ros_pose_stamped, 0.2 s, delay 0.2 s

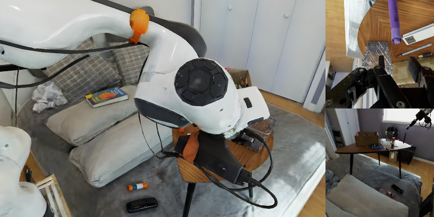R 525 -271 164, 59 20 -78, -29 96 2, 37. Camera 131 -523 575, 47 66 -58, 81 -59 -2
pose: {position: {x: 0.5254, y: -0.2711, z: 0.1645}, orientation: {x: -0.134, y: 0.934, z: 0.058, w: 0.326}}
gripper: {position: 0.0369}

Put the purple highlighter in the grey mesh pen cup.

pose: {position: {x: 0.5138, y: -0.2716, z: 0.1494}, orientation: {x: -0.126, y: 0.931, z: 0.048, w: 0.339}}
gripper: {position: 0.0362}
